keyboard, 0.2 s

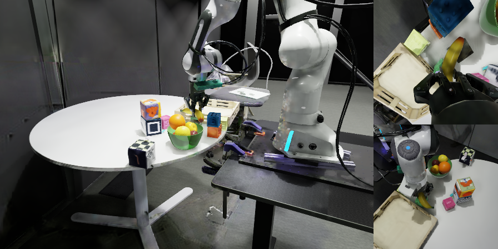R 50 439 1241, 0 100 1, -88 0 -48, 35. Camera 511, 0 37 93, 100 0 0

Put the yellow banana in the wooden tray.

> d6 r34 w12 q4 x34
